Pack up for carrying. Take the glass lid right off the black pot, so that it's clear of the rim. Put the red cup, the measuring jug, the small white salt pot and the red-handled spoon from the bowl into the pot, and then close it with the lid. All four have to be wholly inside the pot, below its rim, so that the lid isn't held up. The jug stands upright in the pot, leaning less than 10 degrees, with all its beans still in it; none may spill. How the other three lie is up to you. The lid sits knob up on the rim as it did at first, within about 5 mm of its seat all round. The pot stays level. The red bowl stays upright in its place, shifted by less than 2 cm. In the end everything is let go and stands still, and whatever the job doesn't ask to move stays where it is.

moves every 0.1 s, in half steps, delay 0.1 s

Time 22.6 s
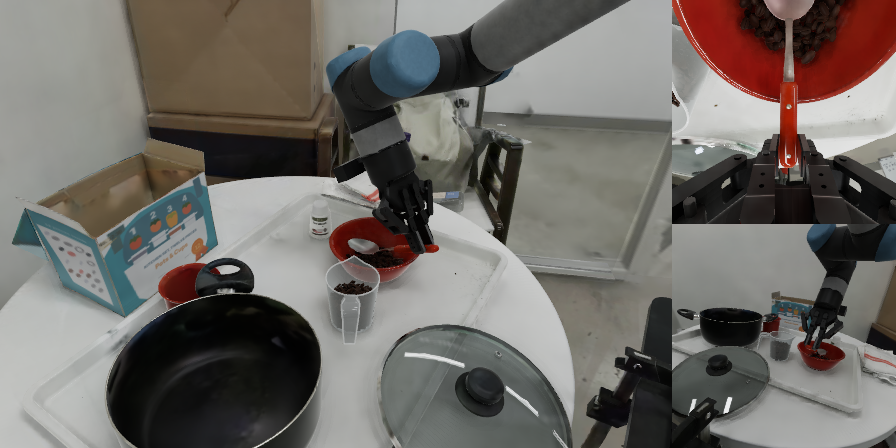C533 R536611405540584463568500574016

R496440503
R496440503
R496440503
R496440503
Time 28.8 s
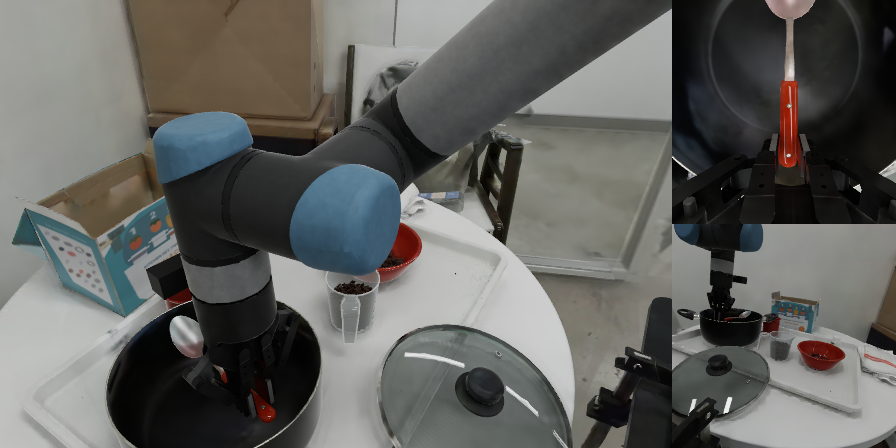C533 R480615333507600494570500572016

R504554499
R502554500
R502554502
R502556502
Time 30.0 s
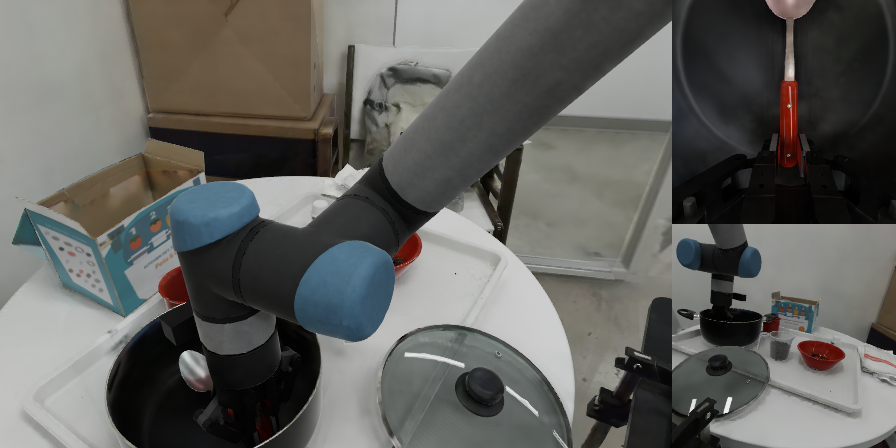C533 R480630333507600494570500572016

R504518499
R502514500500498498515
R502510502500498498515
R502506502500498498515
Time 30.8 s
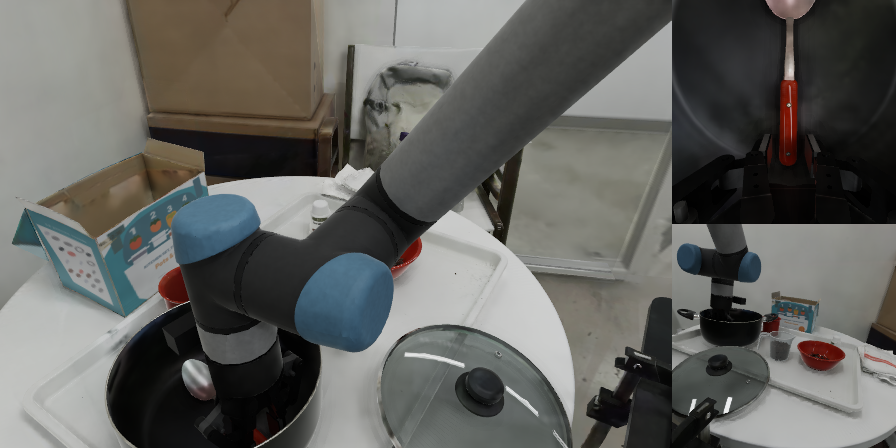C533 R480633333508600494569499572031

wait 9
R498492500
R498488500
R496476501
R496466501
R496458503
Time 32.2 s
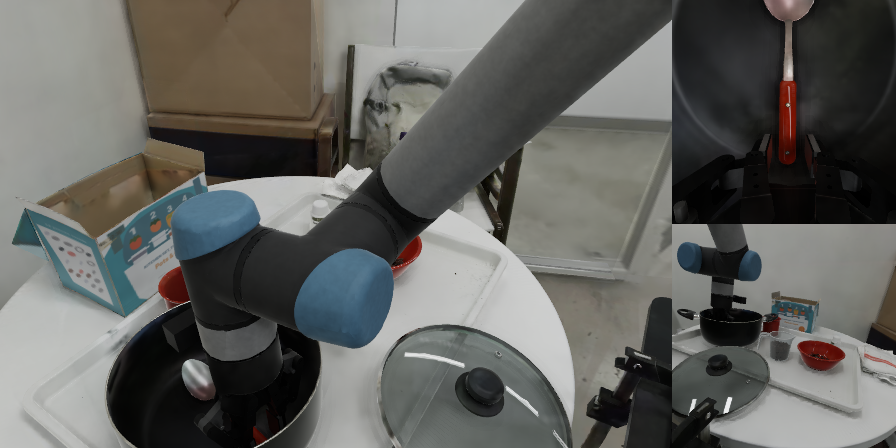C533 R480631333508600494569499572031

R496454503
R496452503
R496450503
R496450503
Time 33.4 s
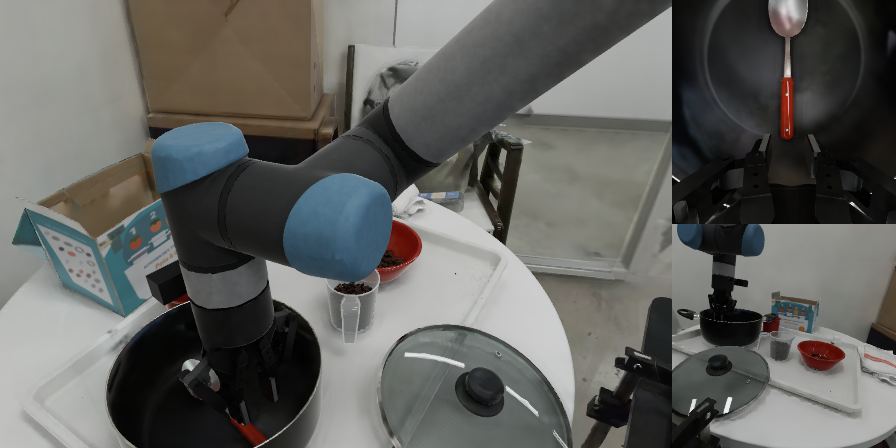C533 R479614334508600494569499572031

R496456503
R496456501500500500523
R498456500500500500523
R498454500500500500523
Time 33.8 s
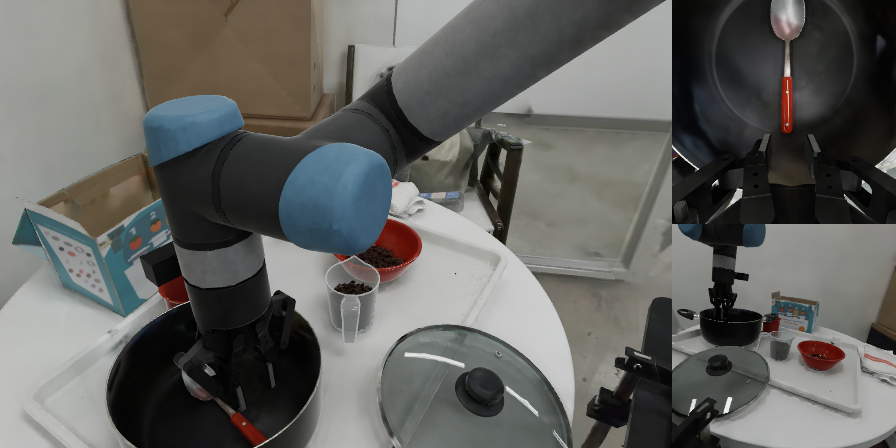C533 R479609334508600494569499572031

R500450500500500500523
R500462500500500500514
R500472500
R500484500
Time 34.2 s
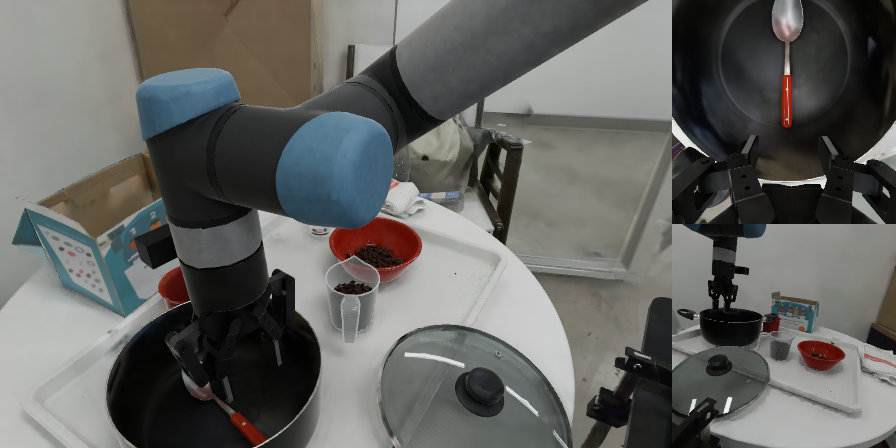C533 R479604334508600494569499572054

R500492500
R500496500
hold
hold
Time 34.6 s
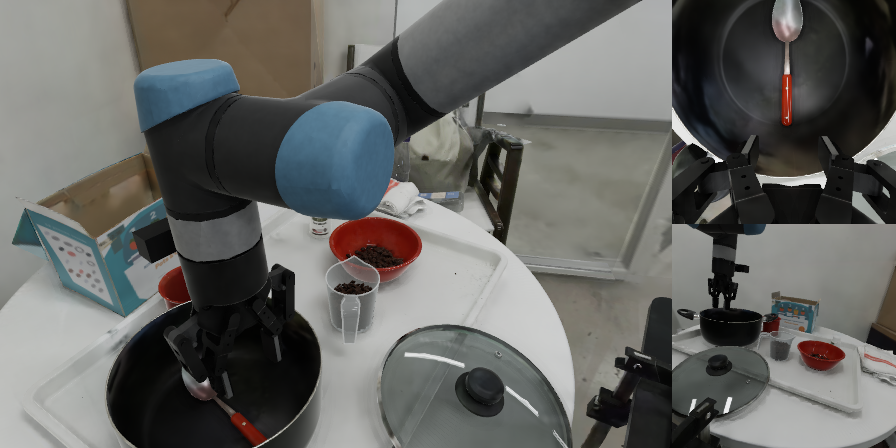C533 R479603335508600494569499572054

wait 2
R495500517
R481500564502506502500
R468500638503512504500
R461504724503520504500
R468506699503518504500
R478512762503524504500
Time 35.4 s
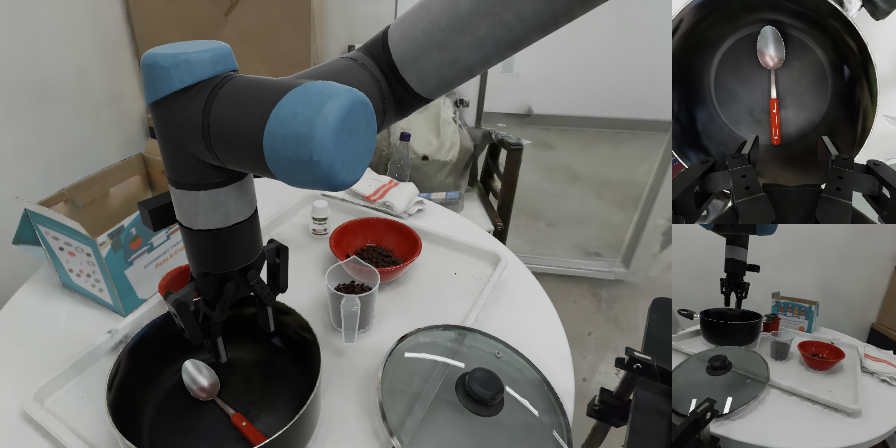C533 R474602352505600495573500568054

R489512701502518502500
R505518765505524503500
R510518705502518502500
R534522770504524501500
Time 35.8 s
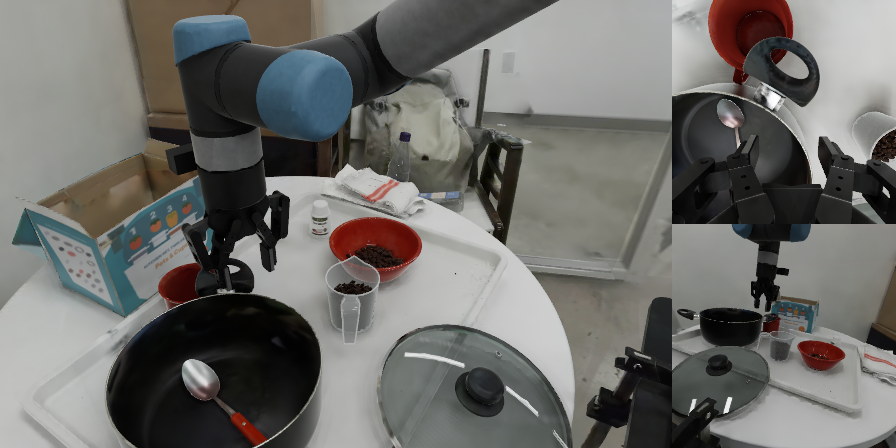C533 R473602380503600496579500561054

R533520709502518502500
R559526764504524501500
R552524702502518502500
R578528742502522502500
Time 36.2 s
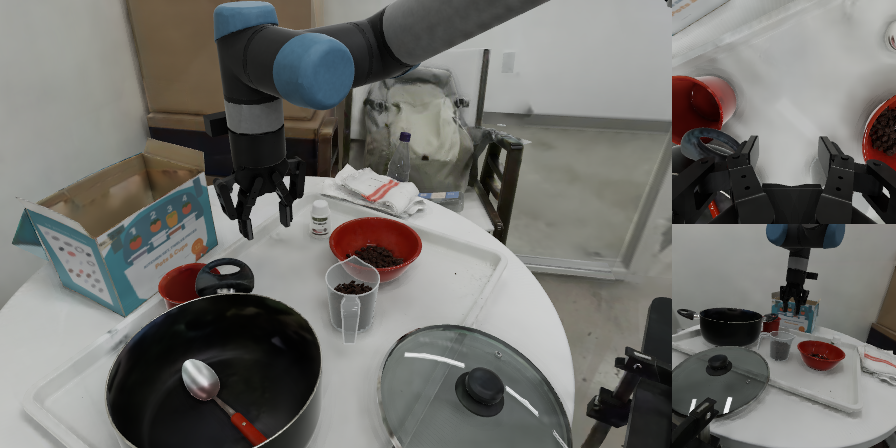C533 R477603409501600498584500554054

R600532754504524501500
R585528704502518502500
R591528693502518502500
R577526647502514500500
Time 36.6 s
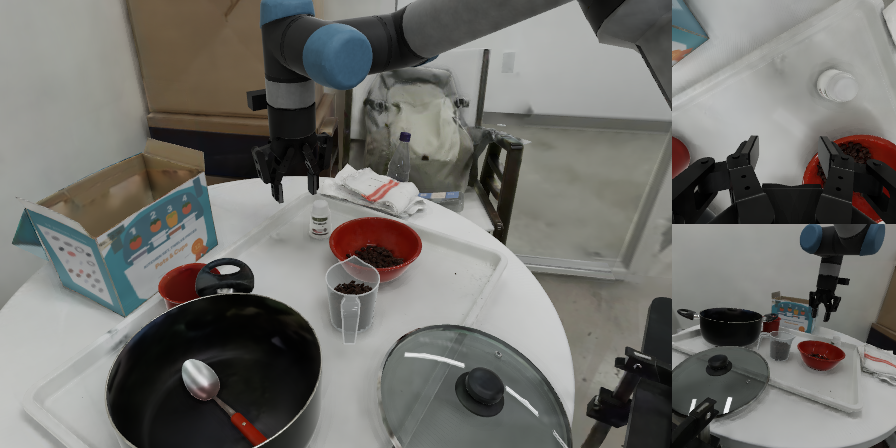C533 R487605437500600500589500546054

R557524602500510500500
R537520560
R522518531
R510516512
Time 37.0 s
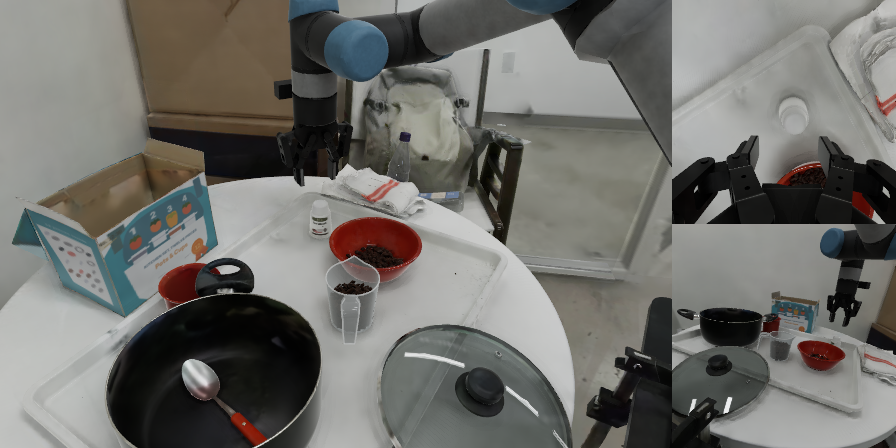C533 R494606449500600500591500542054

R505516505
R502516502
R502514500
R502510498
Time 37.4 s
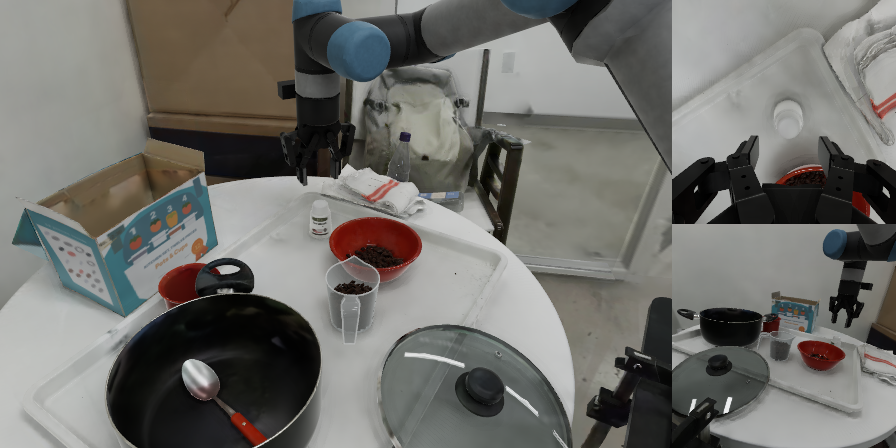C533 R494607450500600500591500542054

R500506498
hold
hold
hold
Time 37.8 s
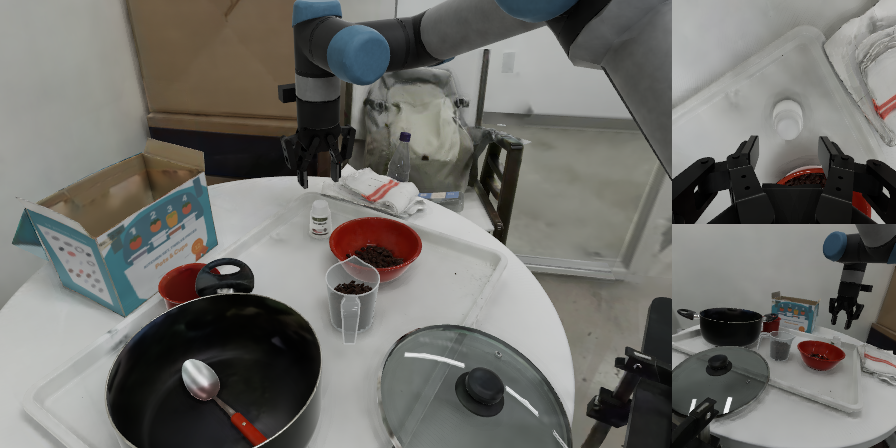C533 R494608449500600499591500542054

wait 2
R500510500
R500522500
R500534502
R502542502
R502538502
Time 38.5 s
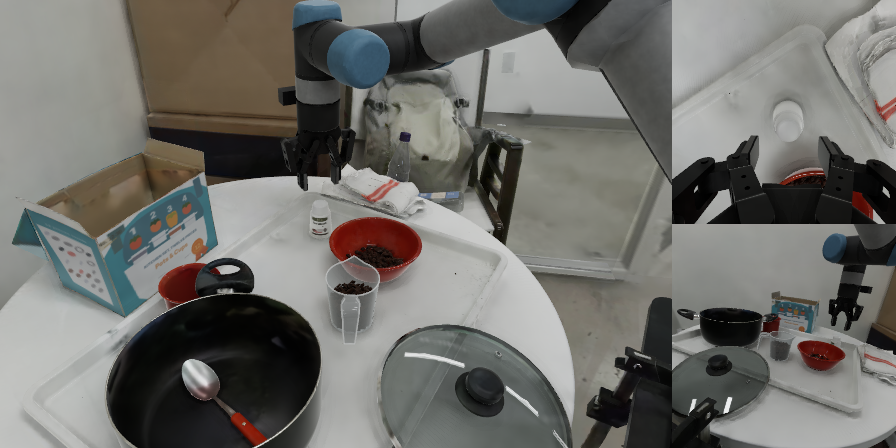C533 R494610450500600500591500542054

R502542502
R502544502
R502548502
R502542502
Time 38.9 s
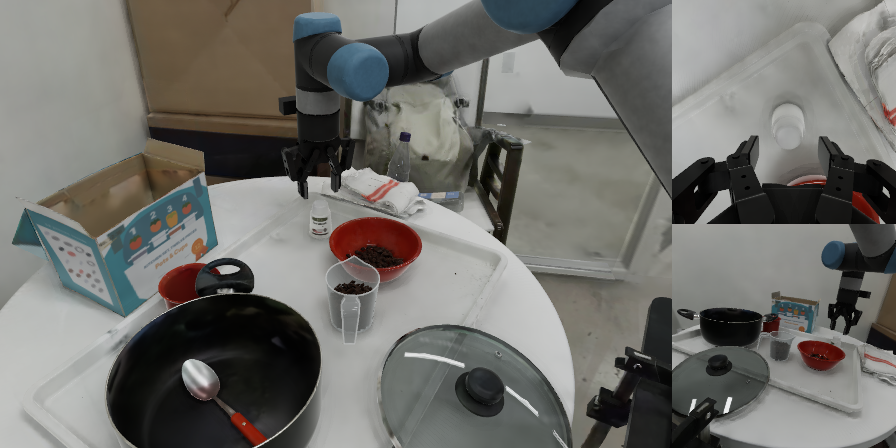C533 R494615450500600500591500542054

R502540502
R502538502
R504530499
R504524499
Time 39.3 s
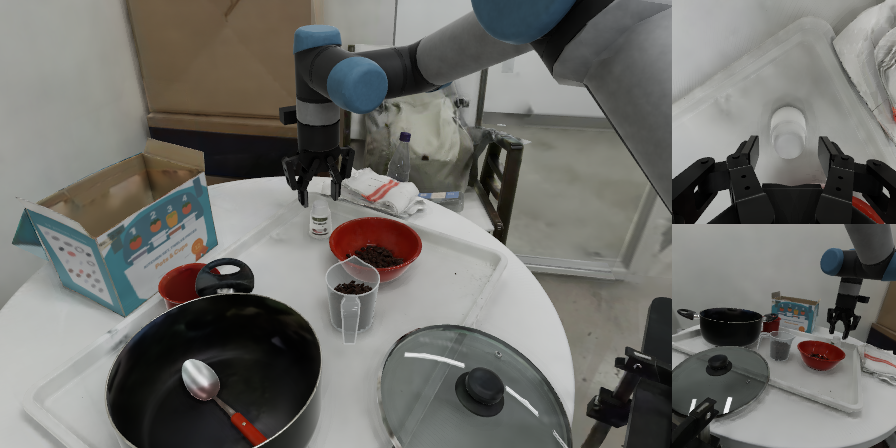C533 R494619450500600500591500542054

R504518499
R502512500
R502508502
R502506502
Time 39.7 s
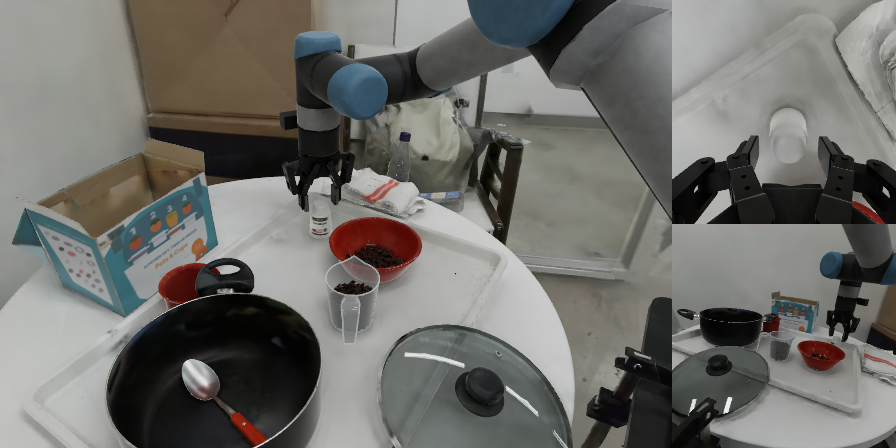C533 R494621450500600500591500542054

R502504502500500500460
R502504502500500500460
R502502502500500500460
hold
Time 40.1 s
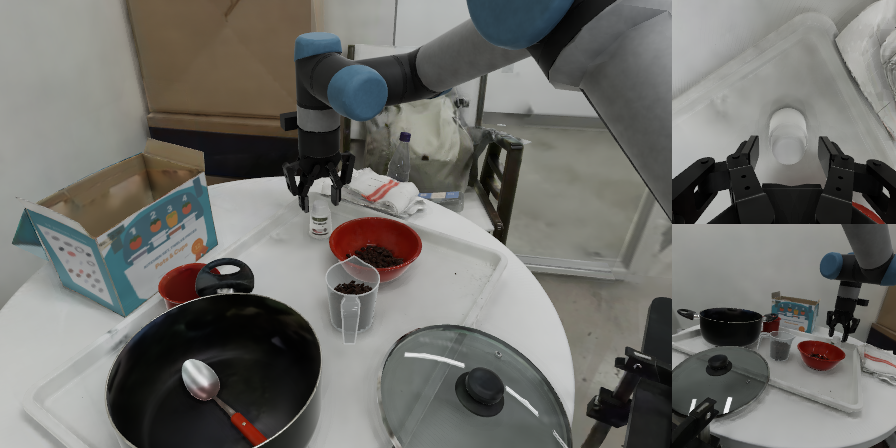C533 R494621450500600500591500542045

R502502500500500500460
R500500500500500500468
R500500500500500500469
R500500498500500500469
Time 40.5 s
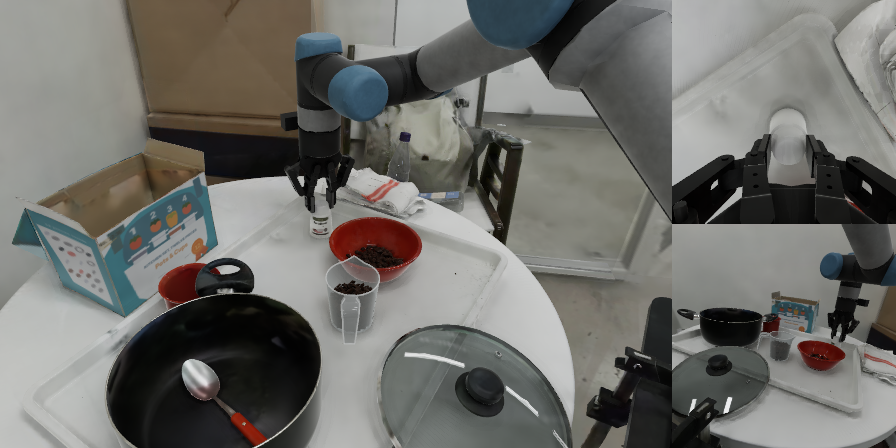C533 R494621450500600500591500542031

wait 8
R500494498
R500488498
R500476498
R500464498
R500454500
R498444502
R498438502
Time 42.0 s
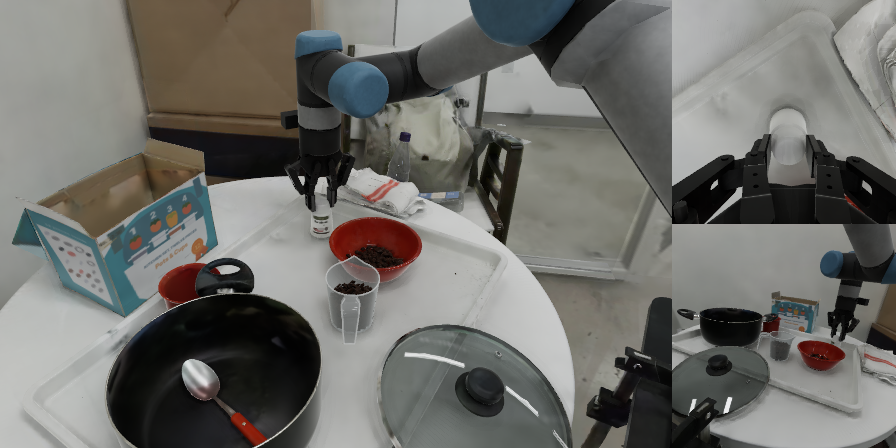C533 R495619449500600499591500542031

R497434505
R497438505
R497436505
R497436505
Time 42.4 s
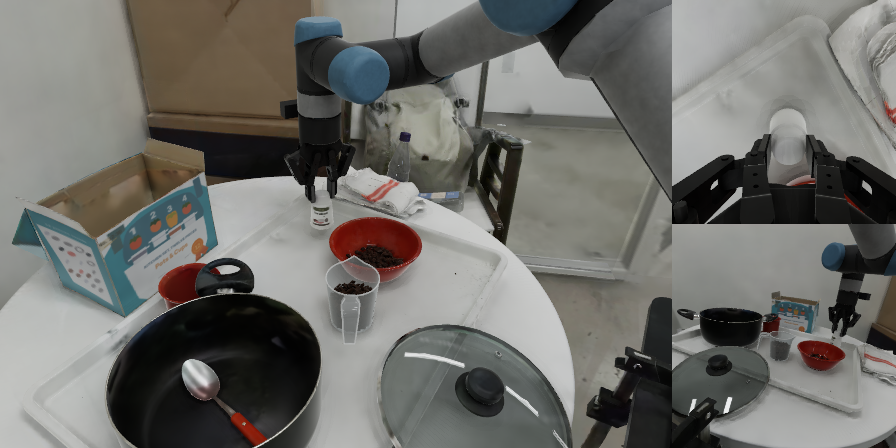C533 R495614449500600499591500542031

R497434505
R497432505
R497432505
R497430505
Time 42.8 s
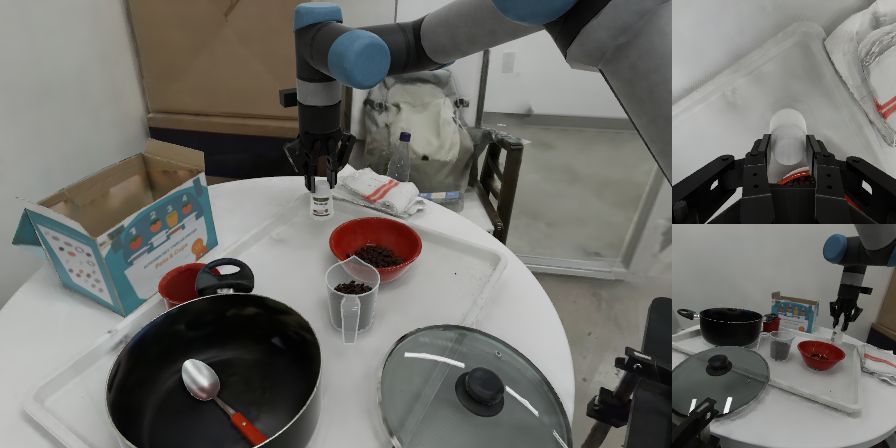C533 R495608449500600499591500542031

R497436505
R497436505
R497434505
R497434505
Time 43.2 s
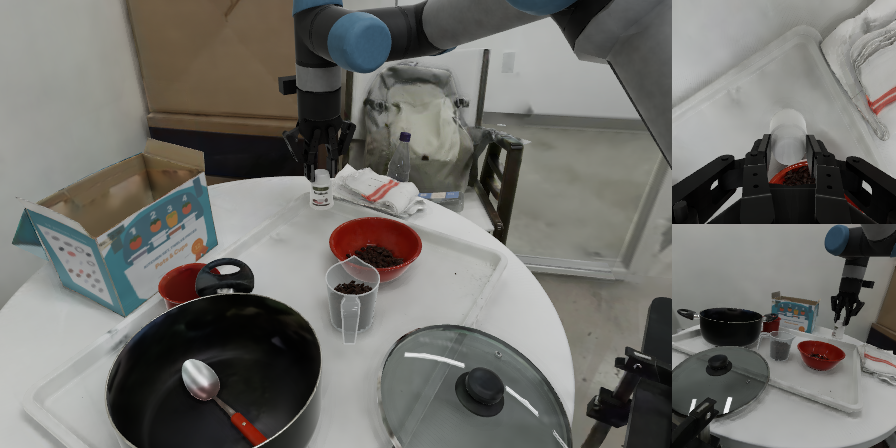C533 R495603449500600499591500542031

R497432505
R497430505
R498430502
R498434502
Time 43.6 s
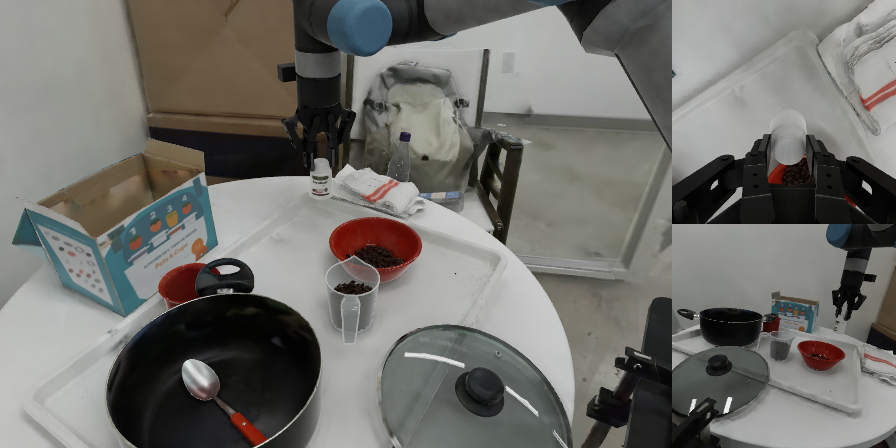C533 R495597449500600499591500542031

R498446502
R498458502
R497468505
R497474505
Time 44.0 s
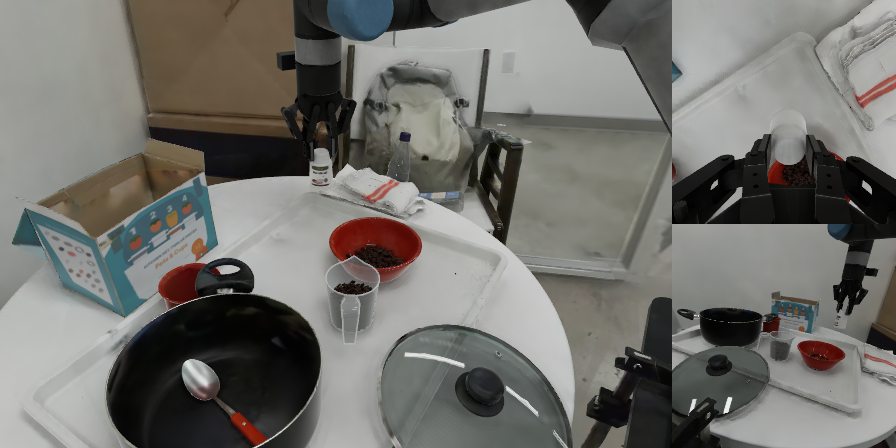C533 R495593449500600499591500542031

R497480505
R498486502
R498494500
hold
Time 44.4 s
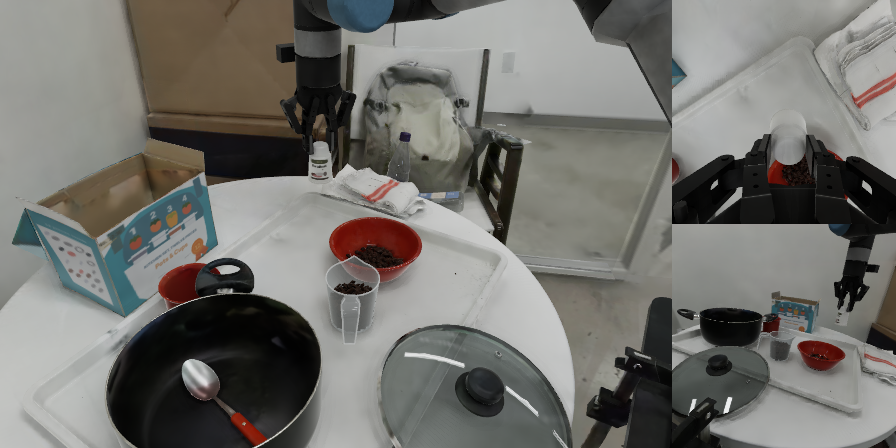C533 R494590450500600500591500542031

hold
R500506500
R500506500
R500506498
R500506498
R500506498
R502506498
R502504498
R500504498
hold
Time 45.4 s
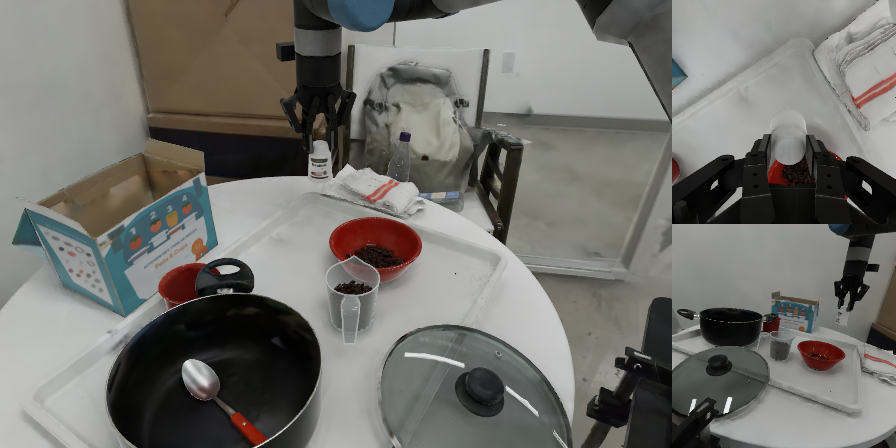C533 R494590450500600500591500542031

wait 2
R489500482
R456496433
R414492357
R373482267
R390482292
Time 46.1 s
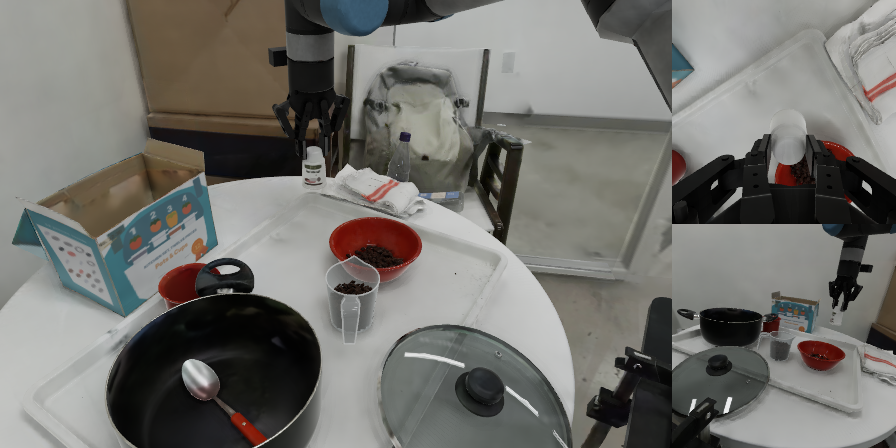C533 R488591439500600499591500542031

R380478223
R413482286
R411480217
R436484280
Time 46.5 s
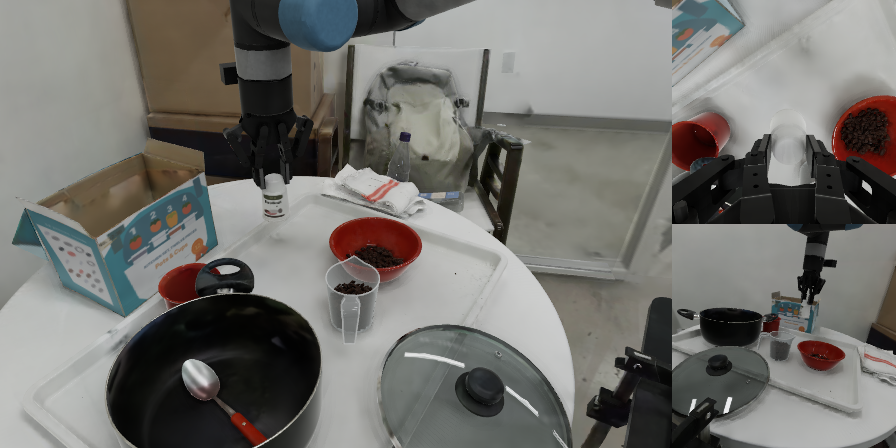C533 R475589410500600499591500542031

R442484210
R462486273
R473488214
R485490281
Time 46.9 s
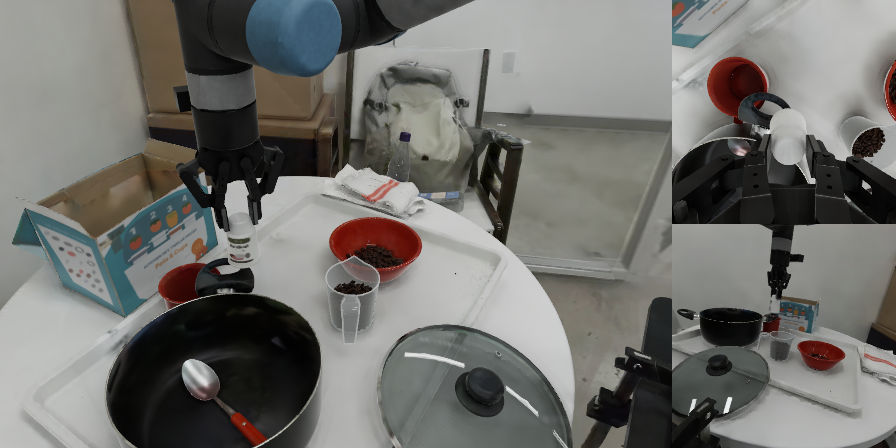C533 R468589379500600499591500542031

R502494236
R520496222
R521496277
R532498289
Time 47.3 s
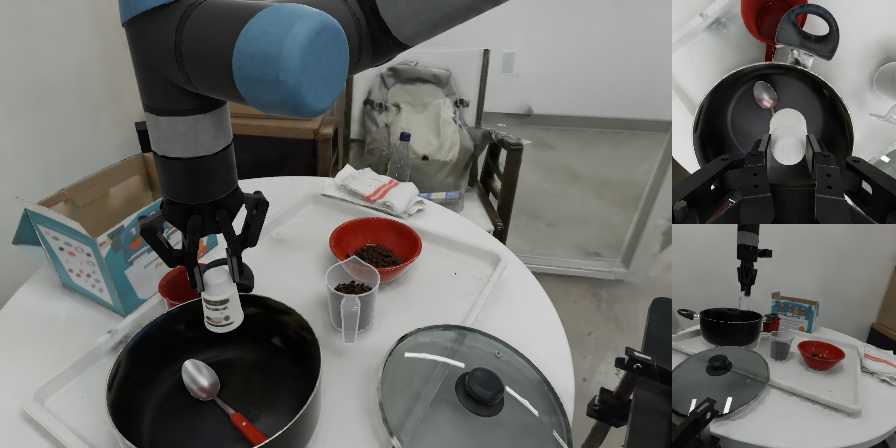C533 R468589347501600499591500542031

R530498338
R523496388
R516496430
R508494464
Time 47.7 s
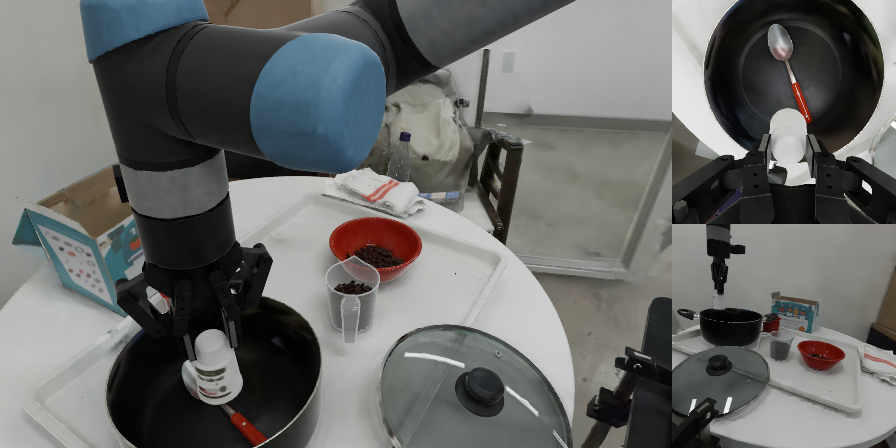C533 R472589329501600499591500542031

R503494483
R501494492
R499492496
R500494498
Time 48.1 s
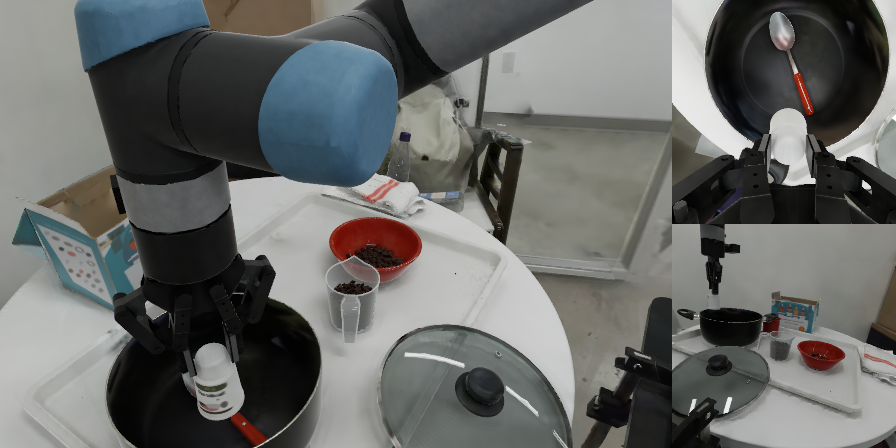C533 R472589327500600499591500542031

R500494500
hold
hold
hold
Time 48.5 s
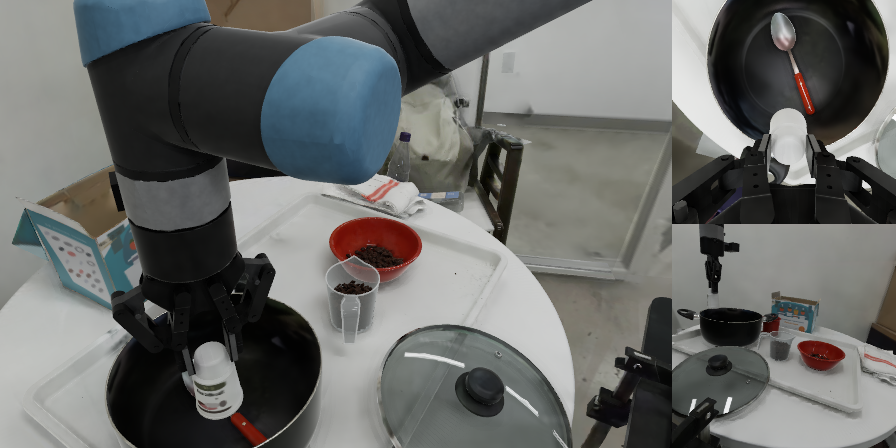C533 R472588327500600500591500542031

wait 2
R498514500
R496524499
R493530497
R495540497
R497546496
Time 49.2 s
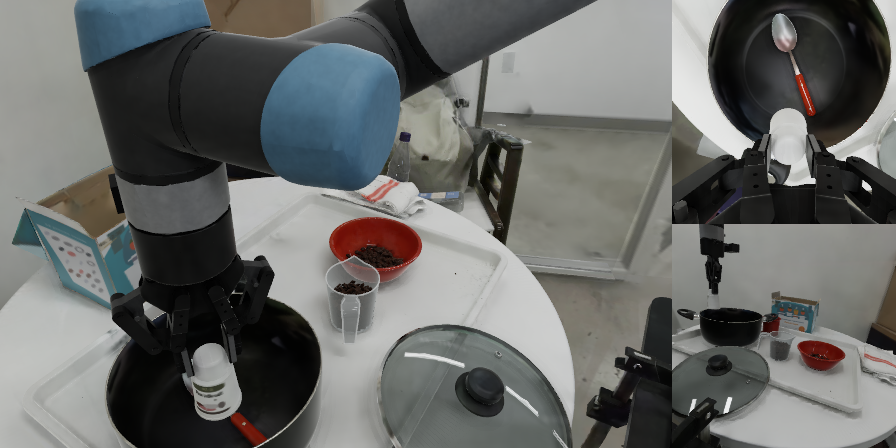C533 R471590327499600500591501542031

R499552496
R500556498
R502558498
R502552498
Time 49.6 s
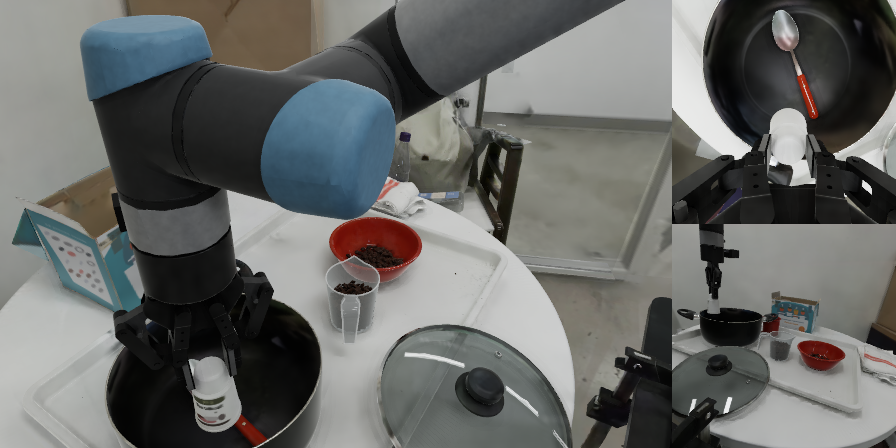C533 R471596327499600500591501542031

R502554498
R502554498
R502556498
R502558498
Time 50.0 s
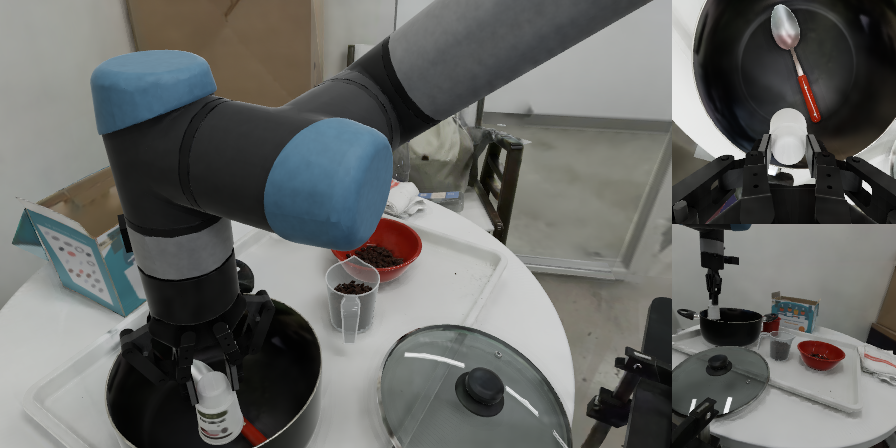C533 R471601327499600500591501542031

R502558498
R502552498
R502552498
R502554498
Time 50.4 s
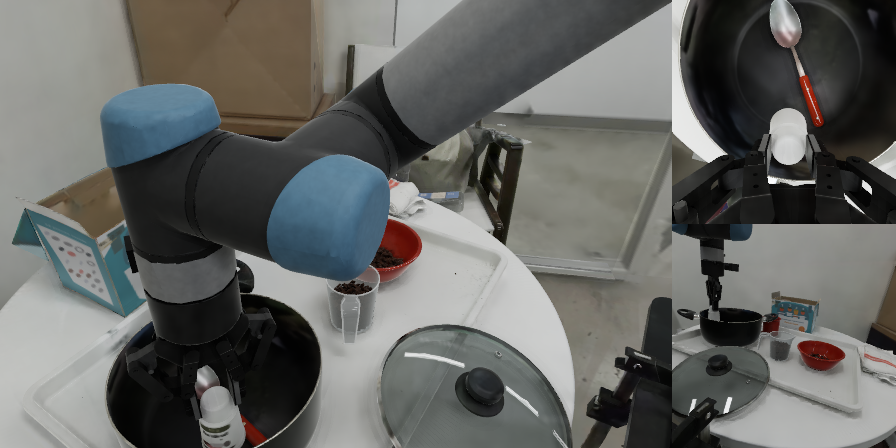C533 R471606327499600500591501542031

R502556498
R502558498
R504558497
R504554497
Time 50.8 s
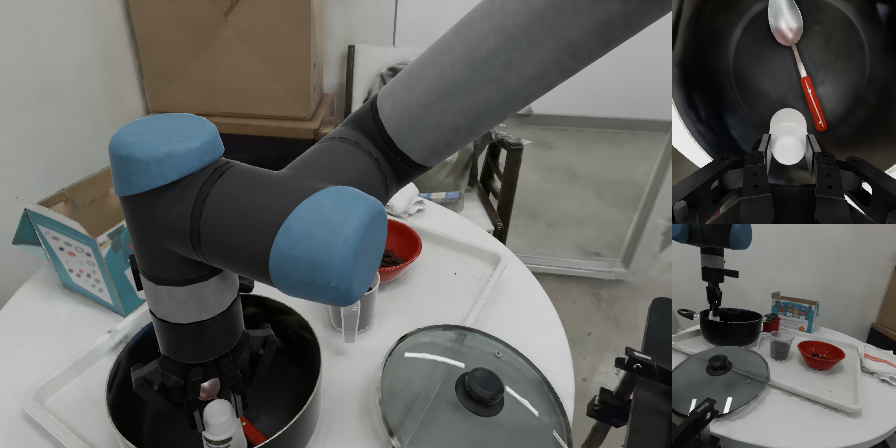C533 R471612327499600500591501542031

R504550497
R504546497
R502538498
R502530498
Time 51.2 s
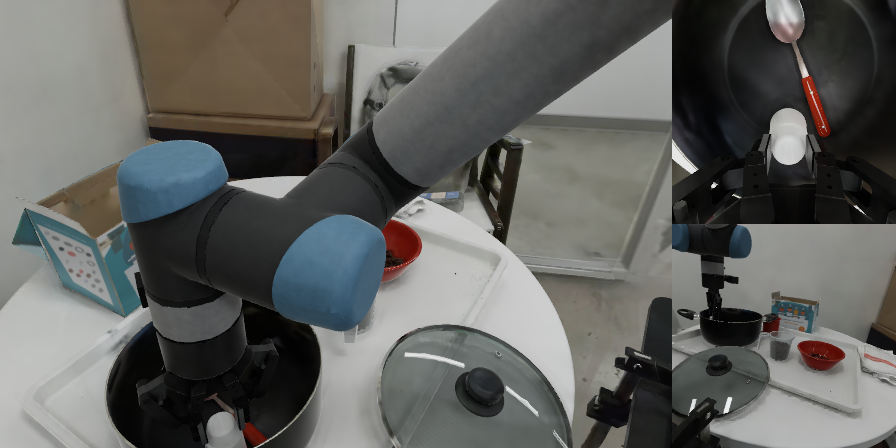C533 R471617327499600500591501542031

R502522498
R504518497
R504514497500500498517
R504510497500500498517
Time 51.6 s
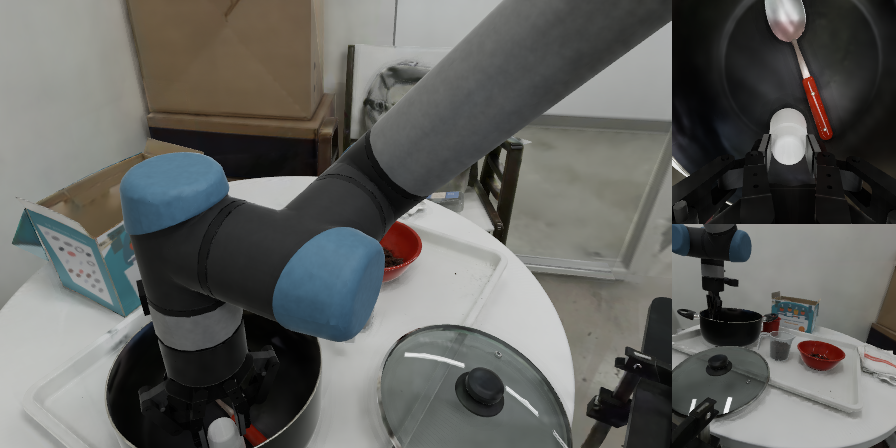C533 R471619327500600500591500542031

R502506498500500498517
R502502498500500498517
R500500498500500500517
hold
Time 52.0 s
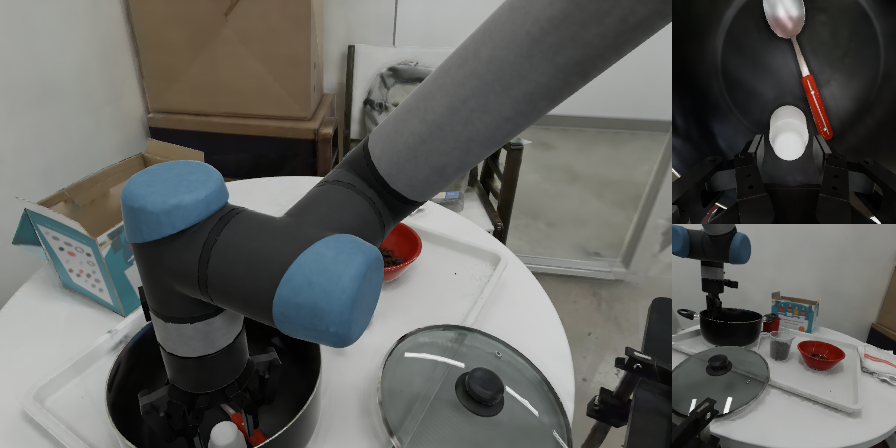C533 R472620327500600500591500542048

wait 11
R500494502
R500490502
R500478502
R502468500
